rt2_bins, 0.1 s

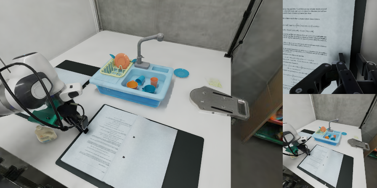R 449 -3 19, 0 -27 -96, 0 96 -27, 27. Camera 223 -369 559, 67 29 -69, 39 -92 0

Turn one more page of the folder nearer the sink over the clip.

0 130 126 128 128 128 128 175
